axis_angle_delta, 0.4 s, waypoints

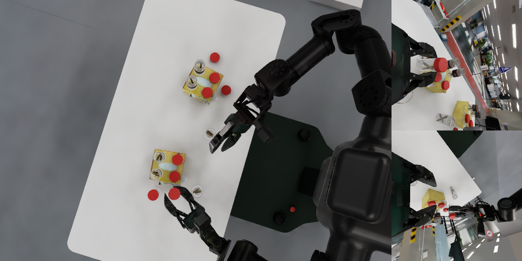R 369 11 170, 27 80 -53, 59 30 75, 63. L 483 202 146, 81 -42 -40, -54 -80 -26, 38. Camera 441 39 1372, 2 -6 -100, -95 -31 0

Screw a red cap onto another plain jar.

right position: 0.1 -0.2 -0.4; rotation: -0.32 -0.79 0.53 14.6; gripper: 6.2
left position: 1.6 3.3 -5.6; rotation: -0.93 0.19 0.32 15.1; gripper: 2.4
